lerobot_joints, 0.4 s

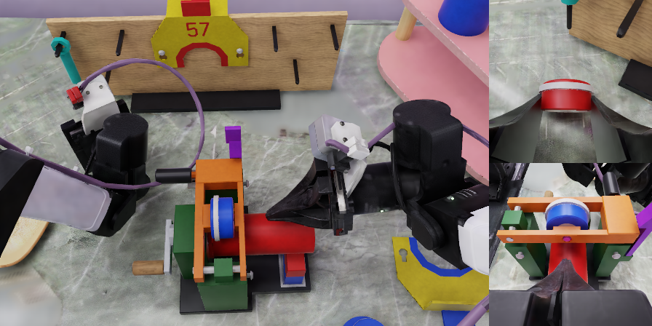R joints 21 85 41 17 -70 -26, 253 -44 166, -5 99 -16, 100 5 -1, 0. L joints -23 121 50 48 -51 -18, 465 249 35, 83 50 -25, 51 -86 -1, 52. Camera 5 -10 706, 51 1 -86, 1 -100 -1
{"right_j1.pos": 20.7, "right_j2.pos": 85.0, "right_j3.pos": 40.7, "right_j4.pos": 16.6, "right_j5.pos": -69.7, "right_j6.pos": -25.6, "right_grip.pos": 0, "left_j1.pos": -22.7, "left_j2.pos": 120.7, "left_j3.pos": 49.8, "left_j4.pos": 47.5, "left_j5.pos": -51.1, "left_j6.pos": -17.7, "left_grip.pos": 59}

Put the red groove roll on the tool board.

{"right_j1.pos": 20.7, "right_j2.pos": 85.0, "right_j3.pos": 40.7, "right_j4.pos": 16.6, "right_j5.pos": -69.7, "right_j6.pos": -25.6, "right_grip.pos": 0, "left_j1.pos": -22.8, "left_j2.pos": 115.7, "left_j3.pos": 50.6, "left_j4.pos": 41.2, "left_j5.pos": -51.2, "left_j6.pos": -17.6, "left_grip.pos": 46}
